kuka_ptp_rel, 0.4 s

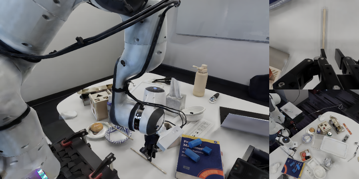R joints -29 42 2 -137 -45 178 -75, 402 -137 51, -1 1 -100, -100 -1 1, 24. Camera -17 -461 649, 63 64 -44, 70 -71 -2

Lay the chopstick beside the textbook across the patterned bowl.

PTP_REL {A1 1.51, A2 1.94, A3 -1.29, A4 0.90, A5 0.64, A6 1.43, A7 -0.03}
GRIP(23.9)
